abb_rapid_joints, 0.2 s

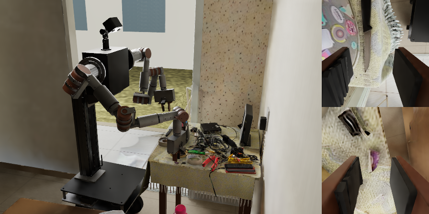R joints -37 63 41 -68 53 94 50, 529 -285 36, 0 -1 -100, -20 -98 1, 25. L joints -99 -115 139 -127 23 139 44, 317 163 147, 18 -10 -98, -98 0 -18, 36. Camera 933 -1683 876, -32 88 -34, 94 34 0
T_ROB_R: MoveAbsJ [-37.1,62.8,41.2,-68.0,53.0,94.4,50.3], vmax, fine, tool0;
T_ROB_R: g_MoveTo 25.4;
T_ROB_L: MoveAbsJ [-99.4,-115.2,139.2,-126.5,22.6,138.5,44.1], vmax, fine, tool0;
T_ROB_L: g_MoveTo 36.5;

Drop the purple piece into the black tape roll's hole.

T_ROB_R: MoveAbsJ [-37.3,62.9,41.2,-67.8,52.8,94.1,50.6], vmax, fine, tool0;
T_ROB_R: g_MoveTo 26.4;
T_ROB_L: g_MoveTo 35.3;
